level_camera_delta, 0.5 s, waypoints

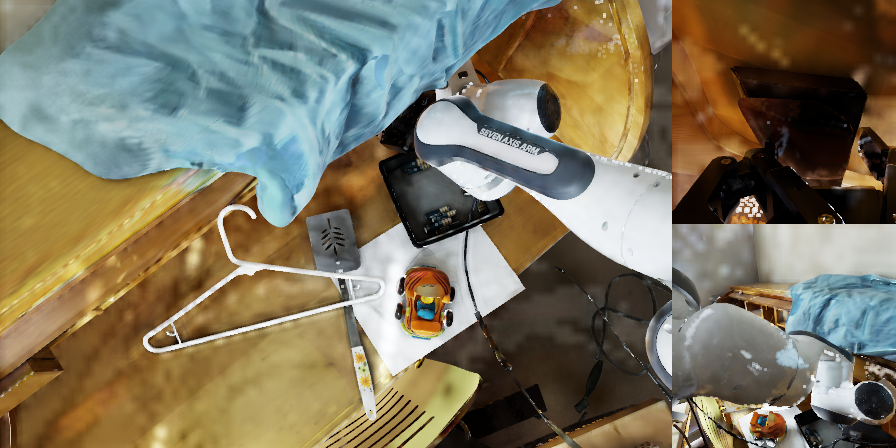R 87 950 433, -61 73 31, -39 6 -92, 57. Camera 968, 0 97 23, 100 0 0

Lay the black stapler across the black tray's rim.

R505480490500499501460
